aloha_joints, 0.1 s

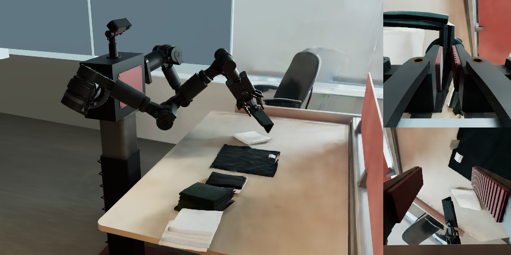R joints -24 97 107 -73 21 99 95, 612 77 309, 32 55 -77, -81 -26 -52, 58. L joints 80 77 -145 -93 -72 85 -35, 518 566 167, 68 -60 -43, 32 -29 90, 9. Camera 936 -1677 868, -32 88 -34, 94 34 0
[1.392, 1.340, -2.534, -1.626, -1.259, 1.479, -0.604, 0.11, -0.418, 1.695, 1.876, -1.281, 0.361, 1.735, 1.653, 0.68]

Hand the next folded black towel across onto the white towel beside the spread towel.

[1.400, 1.368, -2.531, -1.624, -1.252, 1.471, -0.584, 0.00, -0.418, 1.695, 1.876, -1.281, 0.361, 1.735, 1.653, 0.70]
